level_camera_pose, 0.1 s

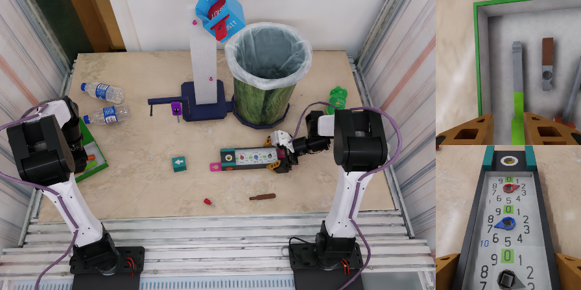R 161 944 490, -86 50 -4, -6 -3 100, 68. L -460 929 437, -19 92 -33, -53 19 83, 18. Camera 967, 0 87 49, 100 1 0
R540736372414550496494497600068 L385732359481592467447519583018

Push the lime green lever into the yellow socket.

R541736372415552496494498600027 L384736360482593469446517582018
